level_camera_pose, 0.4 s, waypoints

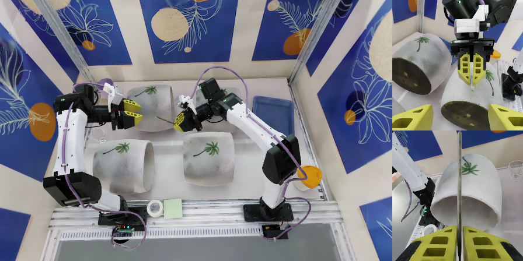R -91 688 420, -90 32 -30, -19 32 93, 4. L -212 612 431, 94 26 21, 28 -27 -92, 46. Camera 988, -2 86 50, 100 2 0
R477672355410532470481532593004 L447653358594526521528473408046

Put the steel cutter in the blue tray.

R496675361410542492508536593000 L447651355596523518524469408046
